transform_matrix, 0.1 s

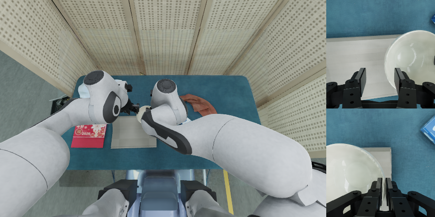R 479 17 164, 0 16 -99, 1 -99 -16, 5. L 477 147 210, 0 -16 -99, 0 -99 16, 38. Camera 234 -24 877, 37 0 -93, 1 -100 1
right matrix: 1.000 0.014 0.003 0.479 0.014 -0.987 0.159 0.017 0.005 -0.159 -0.987 0.164; gripper: 0.005
left matrix: 1.000 0.004 0.000 0.477 0.004 -0.987 -0.163 0.147 -0.001 0.163 -0.987 0.210; gripper: 0.038

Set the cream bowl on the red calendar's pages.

right matrix: 1.000 0.014 0.003 0.480 0.013 -0.987 0.158 0.017 0.005 -0.158 -0.987 0.163; gripper: 0.000
left matrix: 1.000 0.006 -0.002 0.480 0.006 -0.987 -0.163 0.136 -0.003 0.163 -0.987 0.193; gripper: 0.039
